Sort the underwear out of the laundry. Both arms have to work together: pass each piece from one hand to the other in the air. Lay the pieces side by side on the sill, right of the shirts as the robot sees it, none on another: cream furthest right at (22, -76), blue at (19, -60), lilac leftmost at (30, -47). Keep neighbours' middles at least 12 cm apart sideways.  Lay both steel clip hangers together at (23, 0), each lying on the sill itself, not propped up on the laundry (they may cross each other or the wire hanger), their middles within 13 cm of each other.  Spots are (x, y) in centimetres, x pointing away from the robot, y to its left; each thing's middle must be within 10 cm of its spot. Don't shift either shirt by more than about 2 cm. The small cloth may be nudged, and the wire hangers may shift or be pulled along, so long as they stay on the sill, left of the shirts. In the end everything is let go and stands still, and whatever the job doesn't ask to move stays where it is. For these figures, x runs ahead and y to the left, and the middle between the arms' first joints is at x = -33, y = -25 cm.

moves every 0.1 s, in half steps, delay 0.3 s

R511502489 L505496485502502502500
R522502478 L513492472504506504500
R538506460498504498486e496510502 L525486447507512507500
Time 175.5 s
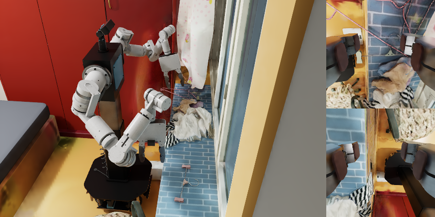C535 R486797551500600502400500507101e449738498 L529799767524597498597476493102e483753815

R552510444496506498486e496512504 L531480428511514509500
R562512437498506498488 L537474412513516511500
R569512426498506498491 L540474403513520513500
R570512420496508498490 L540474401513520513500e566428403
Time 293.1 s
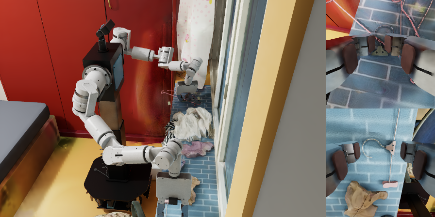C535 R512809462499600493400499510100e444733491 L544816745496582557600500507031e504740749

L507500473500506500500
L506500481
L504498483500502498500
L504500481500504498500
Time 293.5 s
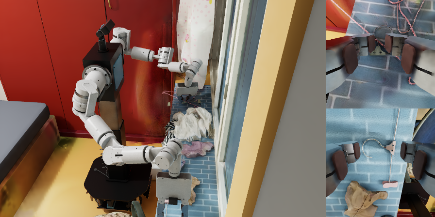C535 R512809462499600493400499510100e444733491 L546816739498582557600501502030e503739744

L504500481
L504500483500502500500
L505500485
L505500487500504500500
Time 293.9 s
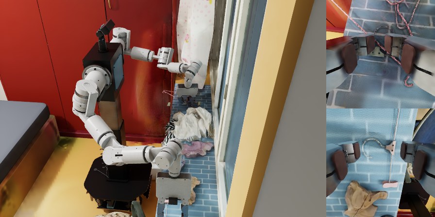C535 R512809462499600493400499510100e444733491 L547816736500582557600501499031e503738741

L505502487
L503502490
L501500490
L503500490500502500500
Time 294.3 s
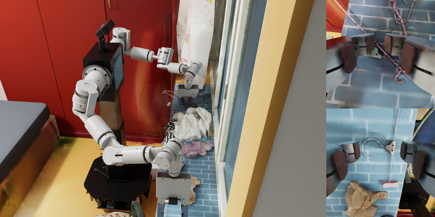C535 R512809462499600493400499510100e444733491 L548817733501582557600501497031e502736738

L503500492
L501500494
L501500494
L501500494500502500500
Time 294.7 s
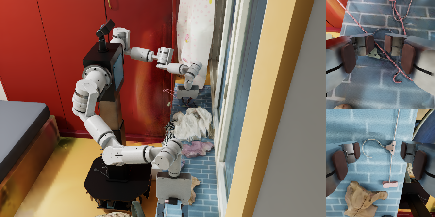C535 R512809462499600493400499510100e444733491 L548817731501582557600501496031e502736736

L503500494
L502500496
L501500494
L503500494
